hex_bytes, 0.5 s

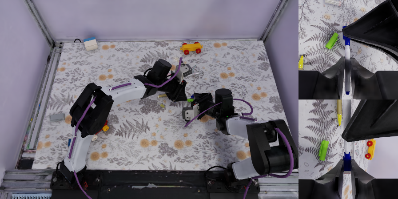R 177 900 526, -63 47 62, -14 -85 51, 12. L 129 888 523, 84 53 12, 33 -32 -89, 8. Camera 978, -2 87 50, 100 3 0

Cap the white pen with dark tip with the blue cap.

94E7F485181F94F7C3FFF91E84B81C7E98E3898FFF
